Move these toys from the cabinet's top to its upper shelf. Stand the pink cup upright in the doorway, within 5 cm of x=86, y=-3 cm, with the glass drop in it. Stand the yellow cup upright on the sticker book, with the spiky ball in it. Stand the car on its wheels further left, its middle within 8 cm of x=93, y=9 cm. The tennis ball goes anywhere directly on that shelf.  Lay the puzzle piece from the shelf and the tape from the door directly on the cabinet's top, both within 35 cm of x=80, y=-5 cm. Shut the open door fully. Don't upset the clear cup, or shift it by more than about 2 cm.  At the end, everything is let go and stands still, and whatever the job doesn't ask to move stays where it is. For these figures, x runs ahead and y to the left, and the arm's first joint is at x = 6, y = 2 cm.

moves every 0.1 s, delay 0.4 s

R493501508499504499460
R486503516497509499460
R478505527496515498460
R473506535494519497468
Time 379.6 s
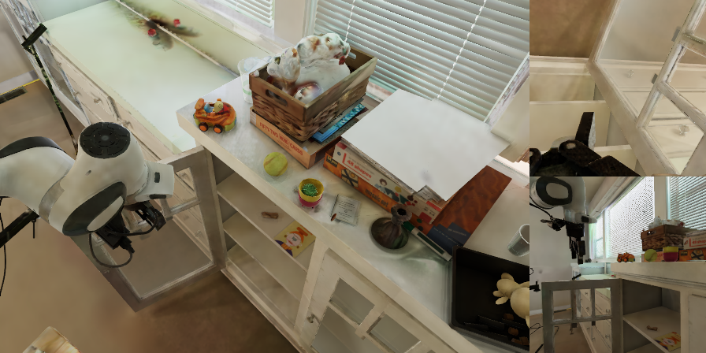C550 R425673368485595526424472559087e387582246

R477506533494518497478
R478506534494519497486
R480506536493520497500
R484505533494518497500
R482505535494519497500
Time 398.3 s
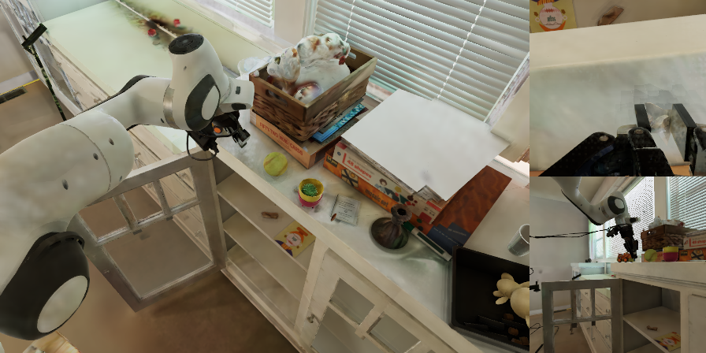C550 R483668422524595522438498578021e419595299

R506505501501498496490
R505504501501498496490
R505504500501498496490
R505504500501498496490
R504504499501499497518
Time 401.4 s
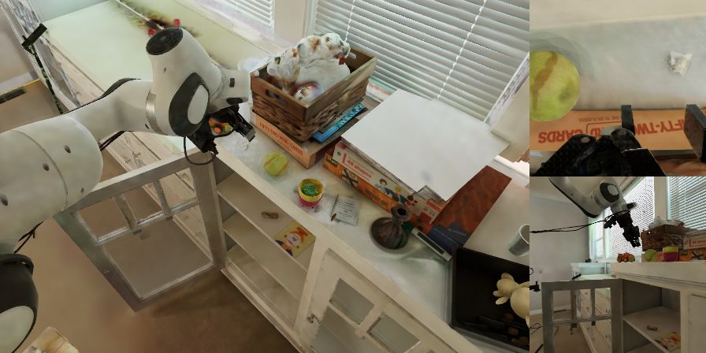C550 R490651411537587532436499577039e411587286

R517495471504498495529
R517494469504498494521
R517493469505498494512
R520492465505497493500
R516494473504498495500
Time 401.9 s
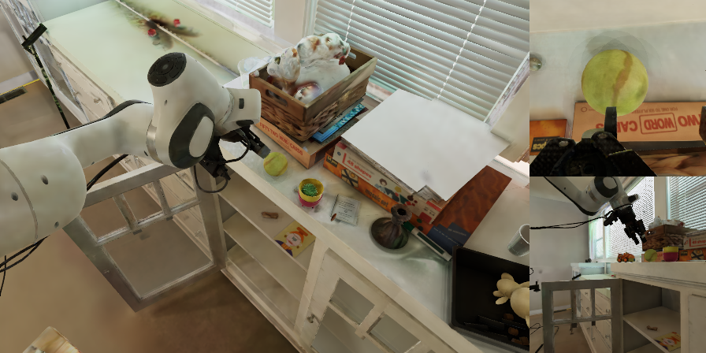C550 R498650398541584536436499577068e406583277

R517493471504498494500
R517493471504498494500
R520492469504497493500
R517493474503497494500
R515493477503497494500
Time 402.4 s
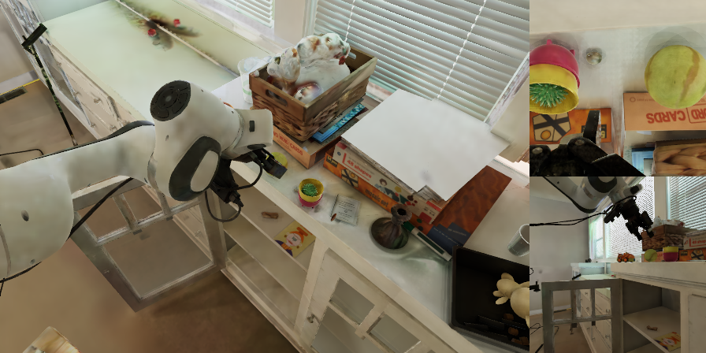C550 R505648386546580540436498577080e402581270

R512494482503498495500
R511494485502498495500
R510494488502498495500
R508494491501498496500
R507495493501497496500
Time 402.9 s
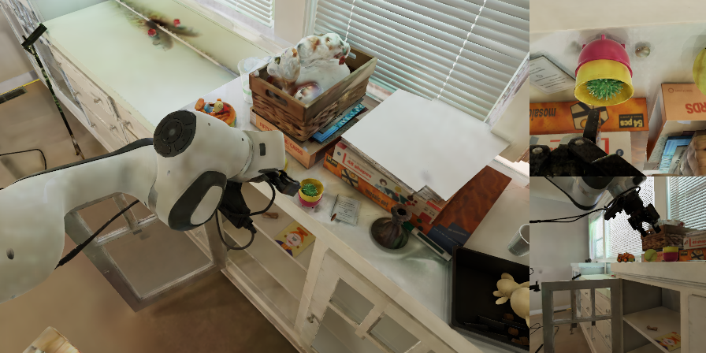C550 R511646375549575544435498576080e399581265

R506495495501497496500
R506495497501497496500
R505495498501498496500
R505494499501498497500
R504494501501498497500
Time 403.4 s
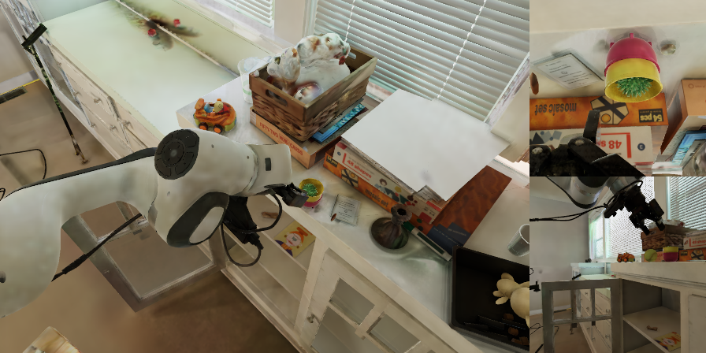C550 R515646369551573545435498576080e398580263

R502495503500498497500
R501495506500497497500
R500496507500497497500
R500496508500497497500
R500496507500498498500
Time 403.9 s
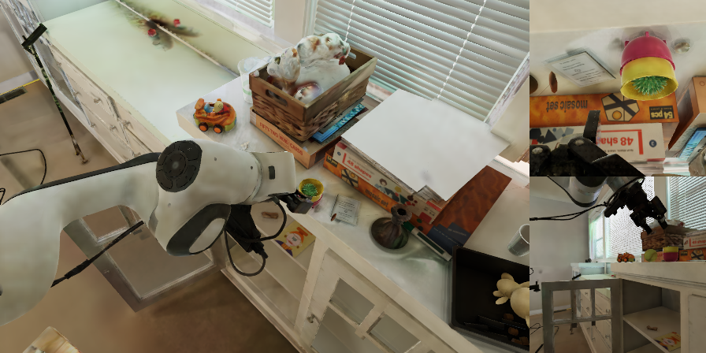C550 R516645366552572546435498576080e397580262

R500496507
R501497505
R502498504
R502498503
R502499503
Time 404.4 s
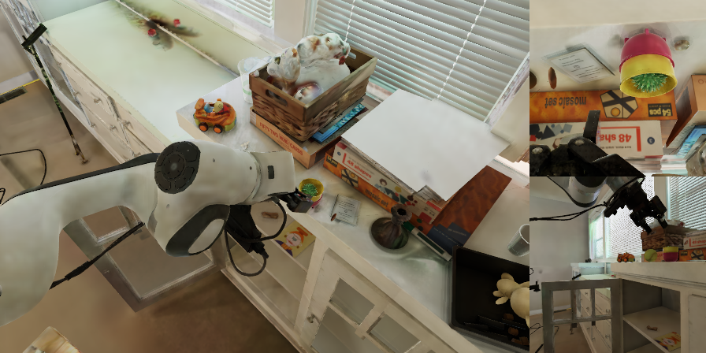C550 R516645366552571547434499575080e397580262

R502499502
R503499502
R503500501
R503501500
R502502500
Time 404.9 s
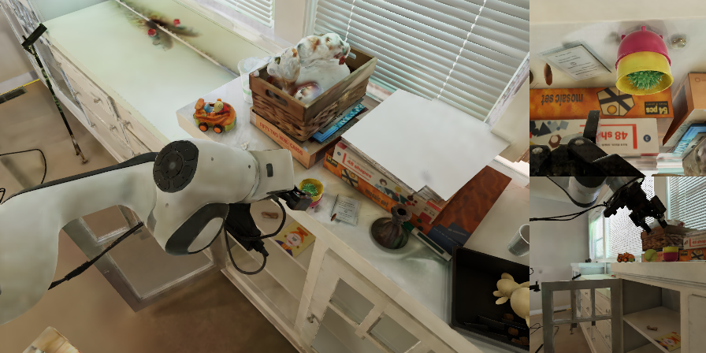C550 R516644367552571547433499575080e397580262

R502502500
R501501499
hold
hold
hold
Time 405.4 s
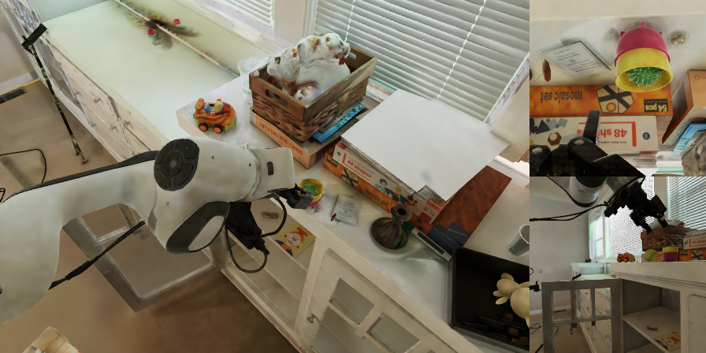C550 R516644368552571547433499575080e397580262

hold
hold
R505510505
R512519511
R519529517
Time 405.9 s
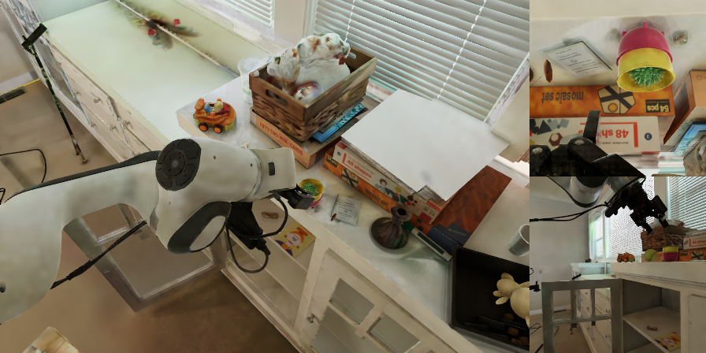C550 R517644368553571547434500575080e399581264

R526534523
R522526520
R522523520
R521520519
R520518519
R520518519
R515512515
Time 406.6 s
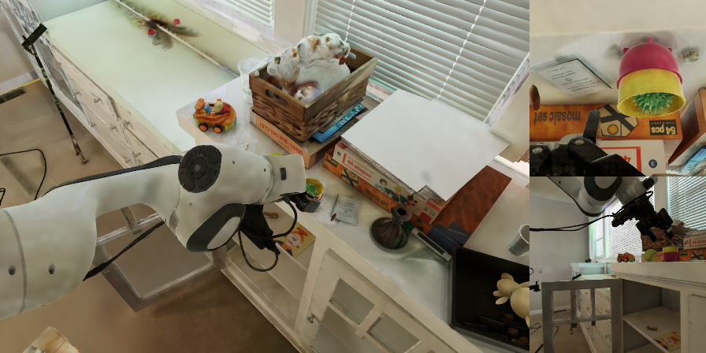C550 R522655373551572546434499575080e405582270

R510506510501499497500
R506501507501499497500
R503498504501499498500
R501497503
R501498503
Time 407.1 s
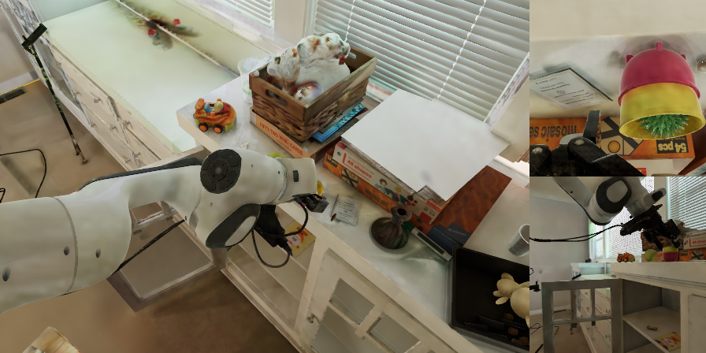C550 R528662377552572546434499576080e412584276

R501499502501499498460
R500500502501499499460
R499501501500499499460
R498502501500499500460
R499501500500500500460
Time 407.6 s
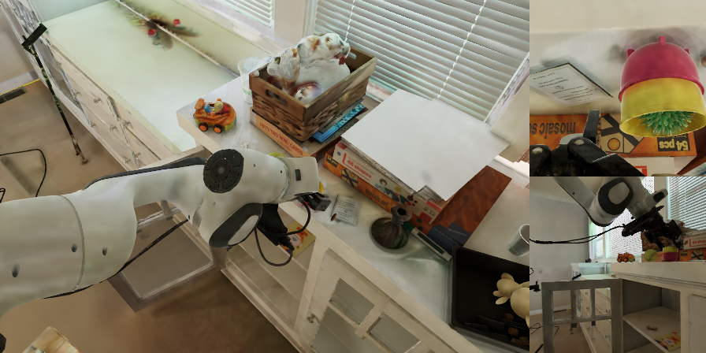C550 R528661378552571547434499575078e413584277

R499501499500500500460
R499501498500500500460
R499501498500500500460
R499501498
R499501498
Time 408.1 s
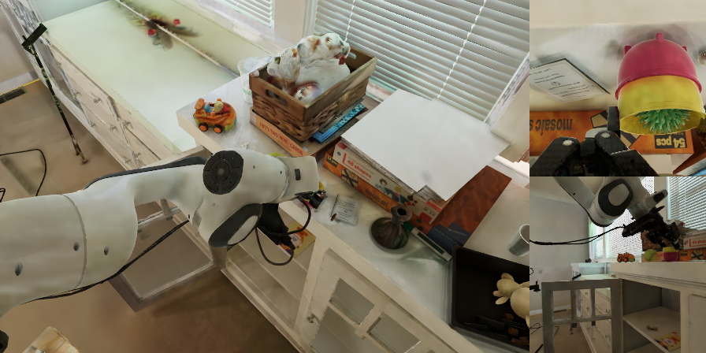C550 R528661379552571547433500575056e413584277

R499501499
R499501499
R499495499
R499488499
R499477499
R499466499
R499469499
R498477498
R498486498
R498493499
R499495499
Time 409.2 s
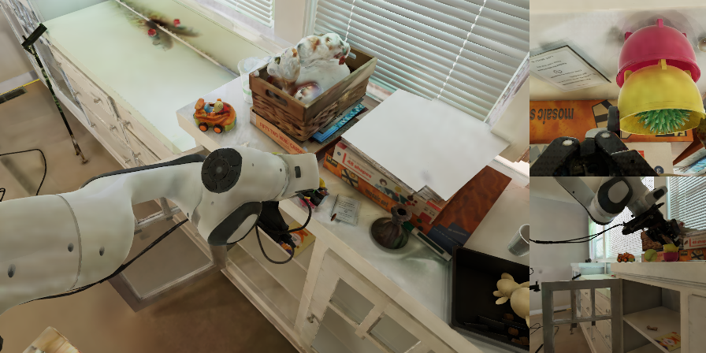C550 R529656379553569548433499575056e412584276

R499495499
R499495499
R500495500
R500497500
hold
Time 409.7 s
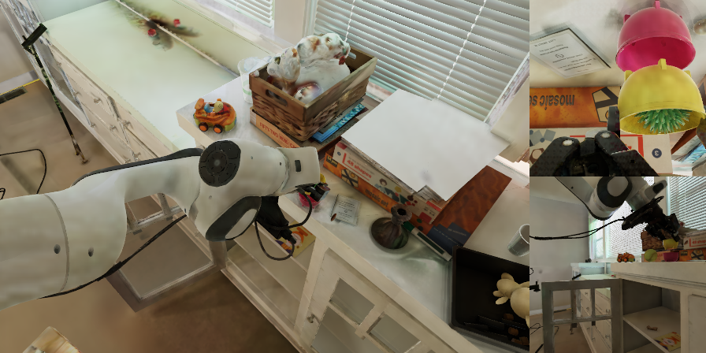C550 R528654378553570548433499574056e411584275

hold
hold
hold
R487502492498501503490
R474503484495500506490
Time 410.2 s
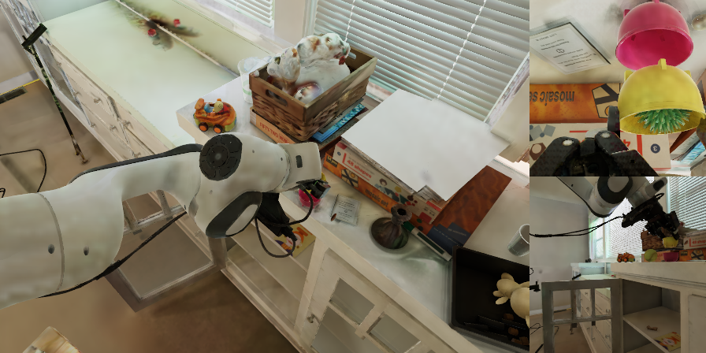C550 R528652378552571548433500574056e410583274

R472502483495499506490
R464505479495499506490
R459510476494498507490
R454517473493498508490
R462514479495499506490
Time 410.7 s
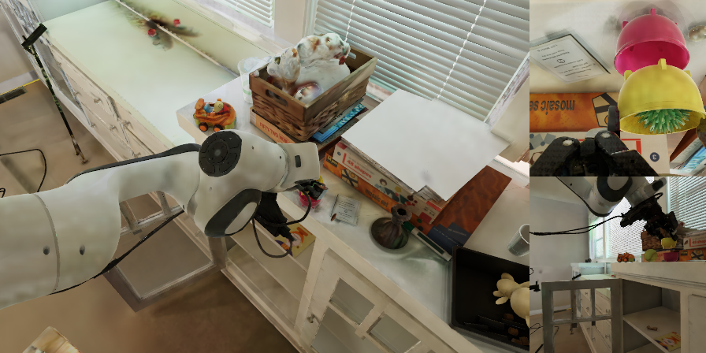C550 R525653376549575545433500574055e408583273

R466521483496499504490
R469530486496498504490
R468539488496498504490
R475532491497498503490
R480534496
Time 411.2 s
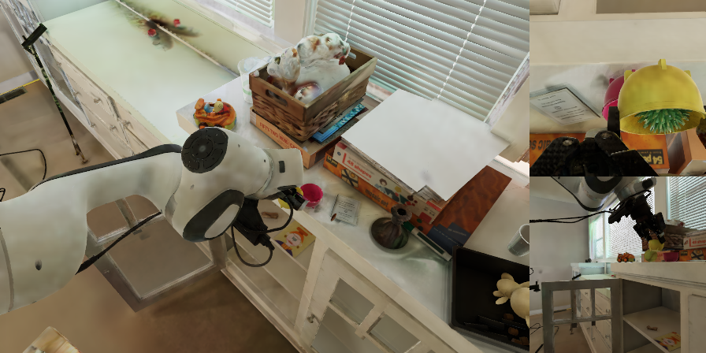C550 R513657369542582539432500573055e402581267

R486536500
R488542503502498499490
R492535504502499498490
R494538507502499498490
R496540508503499498490
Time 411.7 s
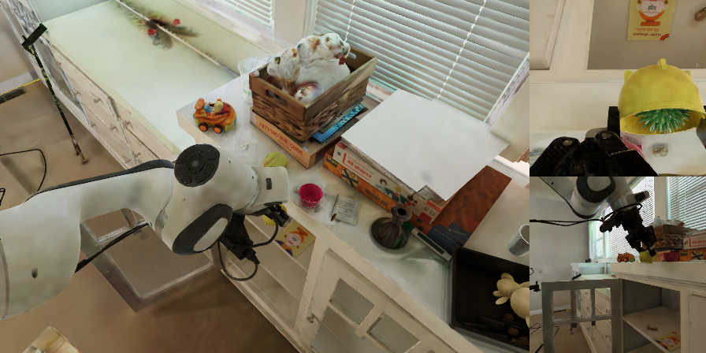C550 R505670366537586536431500572055e401581267

R496546509503498498490
R497538508503499498490
R497539508503499498490
R497540509503499498490
R497544509503499498490
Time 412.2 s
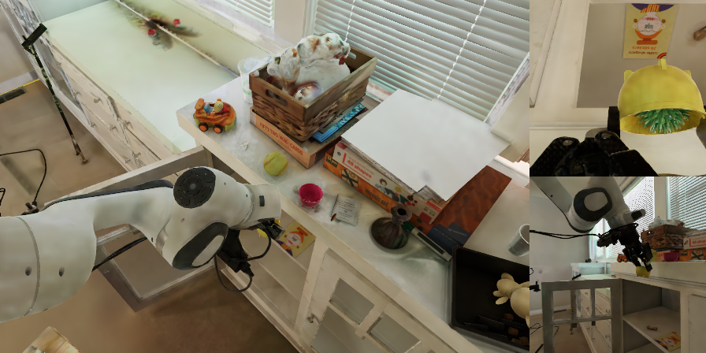C550 R502684367537586536430500571055e405582270

R497536508503499499490
R497539508503499499490
R498540508503498498490
R498545508502498497490
R500537505502498497490
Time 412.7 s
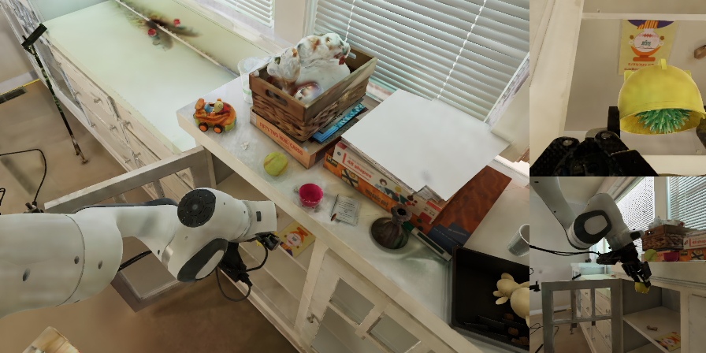C550 R501699368536586537429500570055e411584277

R503539506502499497490
R505540509503499496490
R507543511504499496490
R507535510503499496490
R512537514504499496490
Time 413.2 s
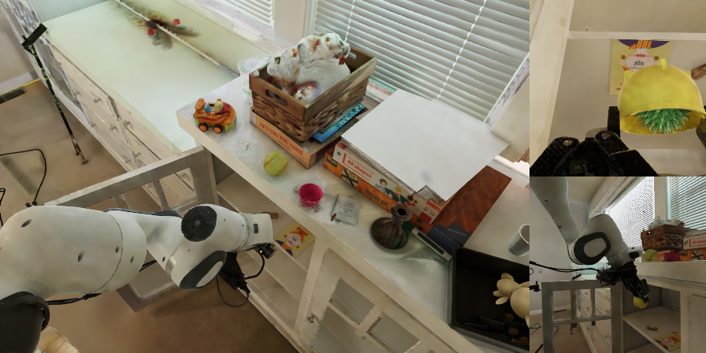C550 R499714371536585538428499569055e418589286

R517537518505500495490
R519540522506500494490
R517534518505500494490
R520535521506500494490
R523535524507500493490
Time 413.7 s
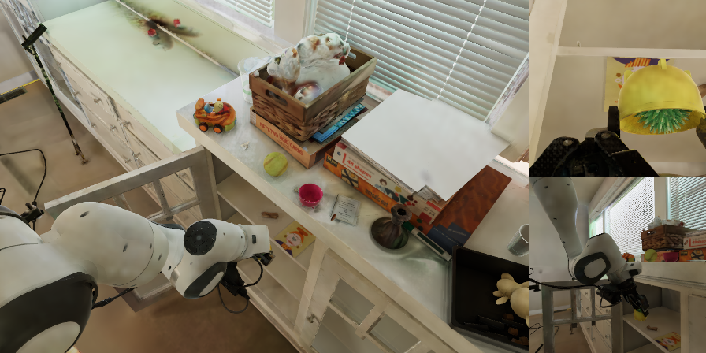C550 R499727374537584540428499569055e426596294

R525536528508501492490
R522530522506501493490
R525530524506501493490
R527529527507502493490
R531529531507502492490
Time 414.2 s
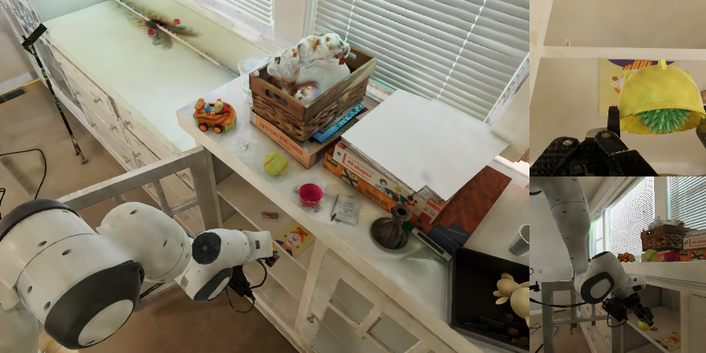C550 R503739381541579545427499569055e435608304

R525523525506502493490
R527522526505502494490
R531520528504503494490
R534518529504503495490
R535517529503504495490
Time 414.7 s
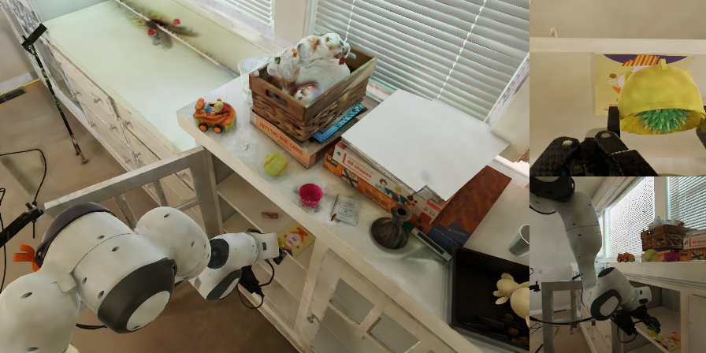C550 R511749389545574549428499569055e441621311

R533517526501504497490
R530515522500503498490
R526513519500503498490
R523511514500503498490
R517510507
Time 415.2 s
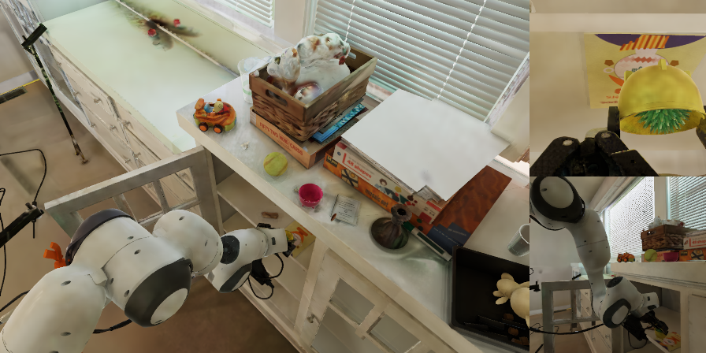C550 R520754399549571551429499571055e444632316

R512512504
R509513501
R509515500
R509515500
R509515500
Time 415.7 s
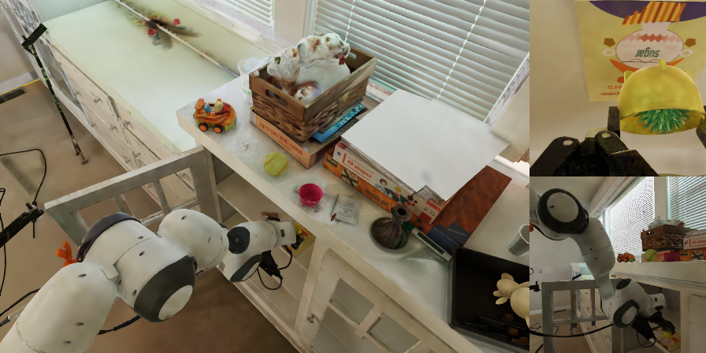C550 R526756405550570550430499571055e444639319

R509515500
R508513499
R507510497
R505508496
R505507495
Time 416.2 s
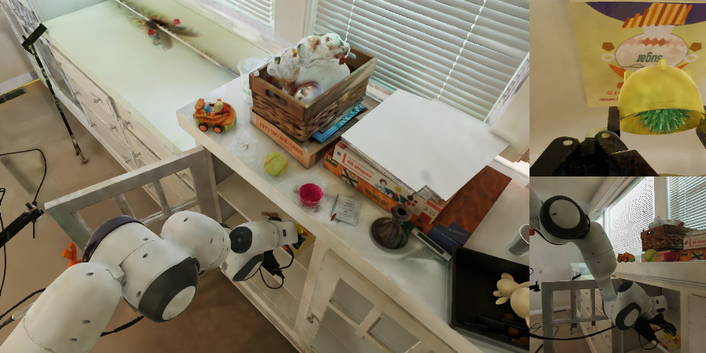C550 R527759407550570550430499571055e445643320

R504506495
R504506495
R503506496499501500522
R502504498499501500522
R501502499500500500522
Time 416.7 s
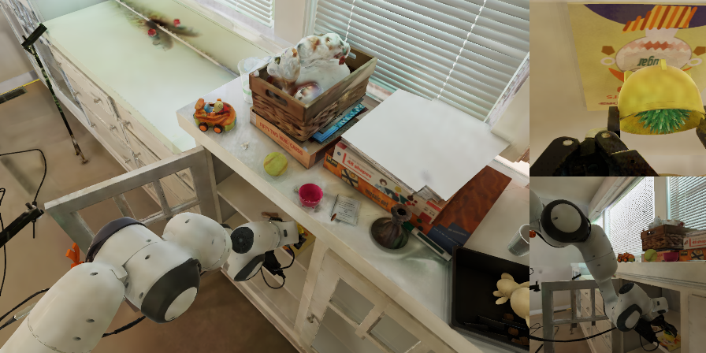C550 R528760407551570550430499572055e445645320

R500500500500500500516
R500500500500500500508
hold
hold
hold
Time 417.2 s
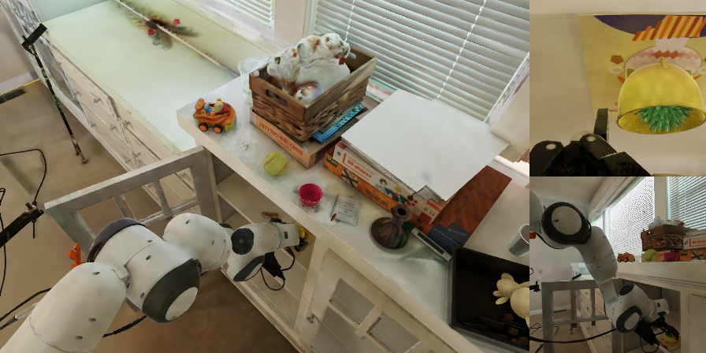C550 R529762406551570549431500573078e445645321

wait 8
R490490491
R481479482
R468472482500503500500
R457466484500507500500
R451465489500508500500
R449471501499511500500
R453479509499514499500
R458486516499516499500
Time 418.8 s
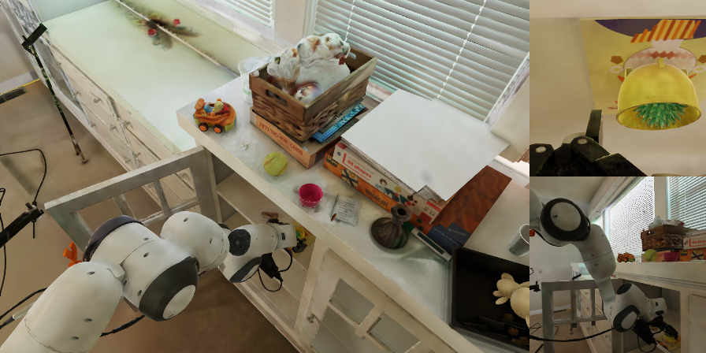C550 R525759404553570548434499575078e440642323

R461492523499517499486
R466494528500517498486
R473496533501516497488
R486496529502512495500
R493498526502510493500
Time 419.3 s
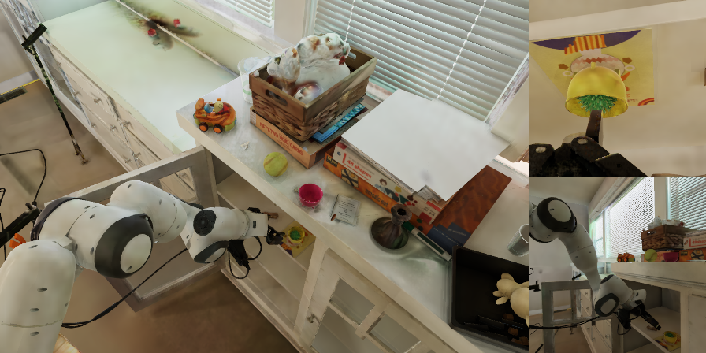C550 R506753408559572536448499585076e415638333

R500502517501510494500
R504504512501510495500
R504501511501509496500
R502500510500508496500
R501500508500507497500
